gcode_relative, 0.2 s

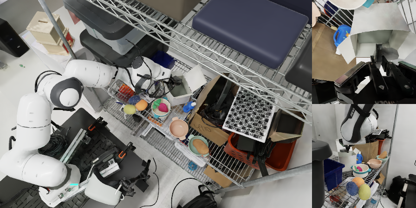R 801 -84 196, 51 -32 -80, 53 85 0, 21. Camera 238 -465 1251, 32 31 -89, 67 -74 -2

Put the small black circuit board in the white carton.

G91 G1 X1.6 Y-1.3 Z-24.1 A0.2 B0.0 C0.1 S0.0
